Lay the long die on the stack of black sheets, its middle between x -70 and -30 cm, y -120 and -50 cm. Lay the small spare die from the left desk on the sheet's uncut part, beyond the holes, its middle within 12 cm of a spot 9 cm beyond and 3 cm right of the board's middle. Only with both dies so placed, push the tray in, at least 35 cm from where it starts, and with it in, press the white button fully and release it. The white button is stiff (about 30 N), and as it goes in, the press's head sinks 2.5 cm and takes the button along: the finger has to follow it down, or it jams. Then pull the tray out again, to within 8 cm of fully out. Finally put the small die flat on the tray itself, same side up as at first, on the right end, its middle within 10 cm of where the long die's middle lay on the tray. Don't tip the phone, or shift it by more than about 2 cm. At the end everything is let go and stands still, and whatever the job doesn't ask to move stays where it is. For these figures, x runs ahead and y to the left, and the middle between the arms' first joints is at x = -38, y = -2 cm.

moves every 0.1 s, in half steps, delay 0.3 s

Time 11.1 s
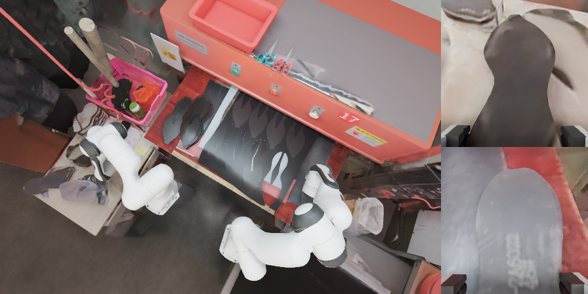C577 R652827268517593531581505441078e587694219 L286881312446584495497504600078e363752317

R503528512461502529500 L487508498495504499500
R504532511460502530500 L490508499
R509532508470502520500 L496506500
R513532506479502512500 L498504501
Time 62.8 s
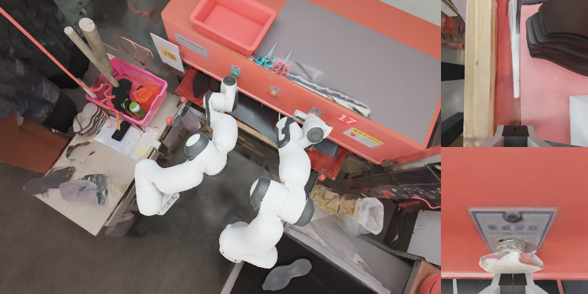C577 R629776353532577555587500450001e556689244 L514824389496600494550507587000e491719289

R484474477 L500544504505500497500
R477480465 L499544505505500497500
R457492446496496500506 L497538502504502495500
R441502430496490500506 L496532500504502495500
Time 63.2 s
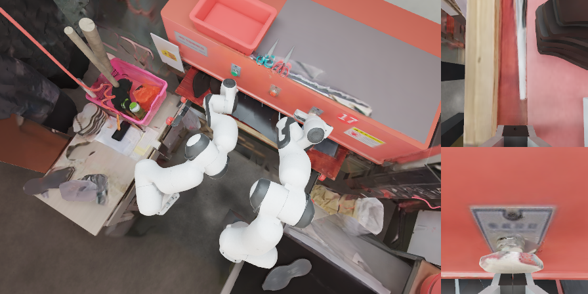C577 R629773352532576556587500450001e556688242 L513827387496600493549508587000e491720288

R422520436493476500515 L495524499504502495500
R409532446491462501514 L495520496504504495500
R432524458491468501506 L499516498504504495500
R435530463490464499510 L489514476504504495500
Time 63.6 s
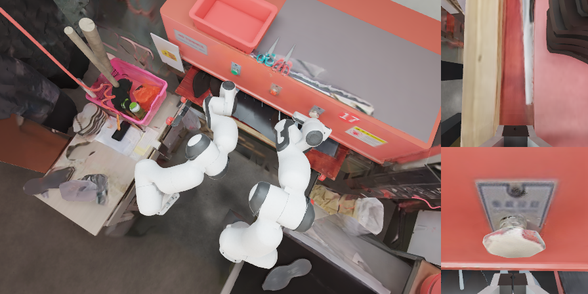C577 R624774347530577557588500453009e555685239 L512830386496600493548508587000e492721288

R433536467490460499512 L478512457504504495500
R441530474492466498507 L476512454502504496500
R444530475492468498511 L462512430e491456468
R446532478492468498511 L450512409496504498500e485444462
